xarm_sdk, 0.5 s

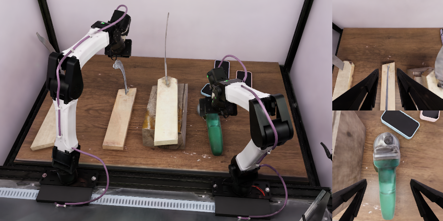R 284 -216 110, 46 4 -89, 9 -100 0, 88. L 466 175 237, 61 1 -79, 1 -100 0, 35. Camera -668 -92 1045, 71 5 -70, 8 -100 0
right.set_servo_cartesian([284.3, -215.9, 109.9, 179.8, -27.5, 5.2])
right.set_gripper_position(847)
left.set_servo_cartesian([465.8, 174.7, 236.7, 179.7, -37.5, 1.0])
left.set_gripper_position(339)

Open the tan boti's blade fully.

right.set_servo_cartesian([284.1, -215.9, 109.8, 179.8, -27.5, 5.2])
right.set_gripper_position(850)
left.set_servo_cartesian([408.8, 178.1, 194.0, 179.1, -40.5, -0.8])
left.set_gripper_position(351)
